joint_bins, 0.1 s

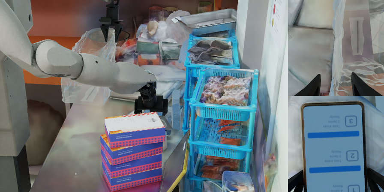R joints -33 5 54 38 22 -18 42, 572 200 35, 9 45 -89, 100 -3 9, 90. L joints -29 66 9 -104 -12 -4 75, 358 486 261, -3 -26 -96, -99 16 -1, 43. Camera 685 -1462 938, -8 89 -44, 100 9 0

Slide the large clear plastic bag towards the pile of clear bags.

128 128 128 128 128 128 128 255 128 128 128 128 127 130 128 127
